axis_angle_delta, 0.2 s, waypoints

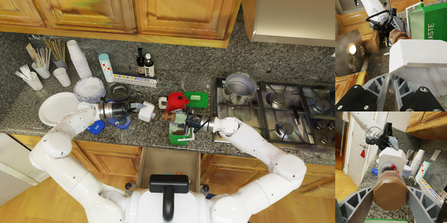R 462 -7 208, 24 96 -13, 92 -19 33, 44. L 491 131 253, 21 -98 -6, 21 11 -97, 3. Camera -104 6 1113, 55 1 -83, 3 -100 1

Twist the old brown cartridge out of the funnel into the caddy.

right position: 0.1 -0.9 0.3; rotation: -0.88 0.47 0.00 7.8; gripper: 0.1
left position: -0.1 -0.4 -1.3; rotation: 0.75 -0.55 -0.38 9.1; gripper: 0.0
